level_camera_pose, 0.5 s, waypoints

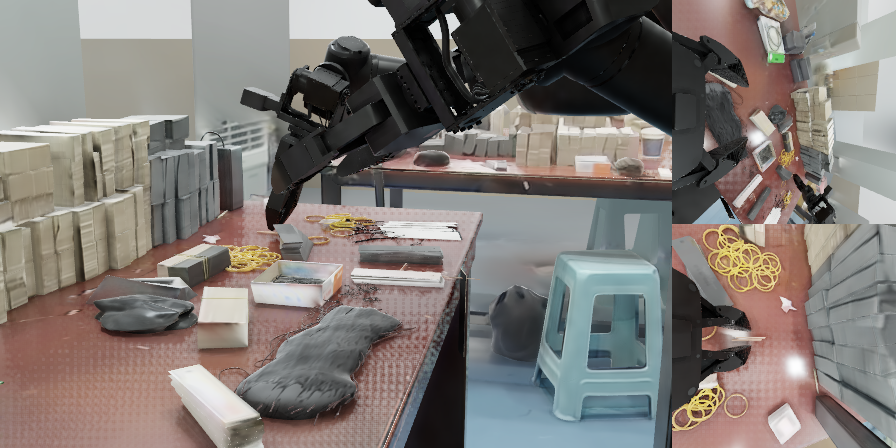R -107 333 1444, -32 94 11, 33 0 94, 26. L -32 147 803, -64 56 52, 62 -3 78, 92. Camera 354, 0 23 97, 100 0 0
R473583611468594511533500594026 L492537451436556552562497578092

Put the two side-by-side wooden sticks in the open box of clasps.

R473586611468594511533500594025
